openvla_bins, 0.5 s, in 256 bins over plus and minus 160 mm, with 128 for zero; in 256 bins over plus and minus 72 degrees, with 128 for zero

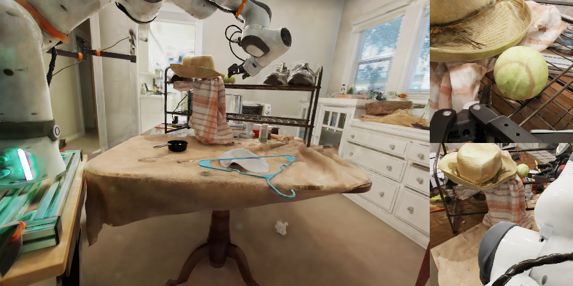R 108 -341 1008, -44 10 89, 89 -5 44, 79. Camera 256, 6 -97 -24

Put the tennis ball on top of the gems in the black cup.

115 129 149 128 128 128 238
